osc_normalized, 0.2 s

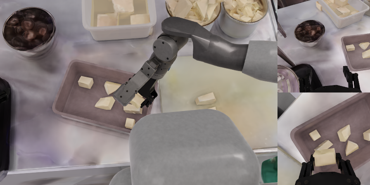R 360 66 114, -14 35 -93, 70 70 15, 47. L 360 439 233, 76 -31 -57, -37 -93 1, 72. Camera -32 81 1051, 40 -2 -92, -6 -100 0

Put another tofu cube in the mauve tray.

[-0.027, 0.178, 0.003, 0.017, -0.020, 0.154, -0.28, 0.000, 0.000, 0.000, 0.000, 0.000, 0.000, -1.00]
